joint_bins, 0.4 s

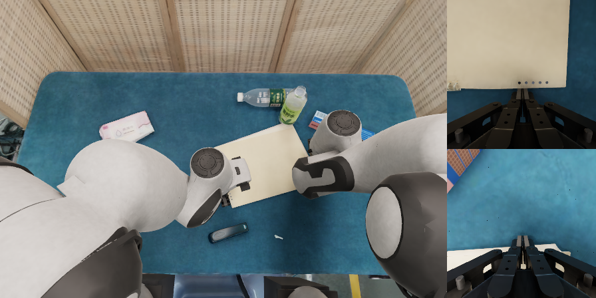R joints 6 18 -12 -148 -20 169 41, 446 -305 22, 5 -14 -99, -95 -31 -1, 1. L joints -18 16 -15 -155 1 176 -6, 341 -1 21, 4 -11 -99, -95 -30 -1, 1. Camera 153 6 883, 36 -1 -93, 3 -100 2

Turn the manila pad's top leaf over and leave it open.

126 131 129 129 127 130 127 2 128 128 128 128 128 128 128 0
